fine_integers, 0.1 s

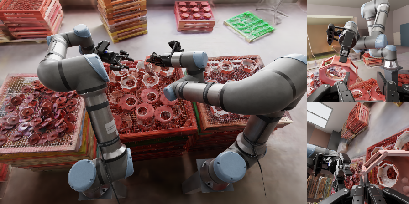R 569 12 285, 46 77 -43, 14 -55 -83, 5. L 563 117 271, -45 -89 1, -89 44 -12, 55. Camera -123 26 954, 53 -3 -85, -6 -100 0
56920,1206,28487,-20685,1319,-5956,489,56295,11716,27140,7783,-14516,9563,5539

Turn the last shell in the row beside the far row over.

57145,-2907,20687,-25075,-1675,-5460,0,56665,12654,26940,7879,-14493,9660,5534
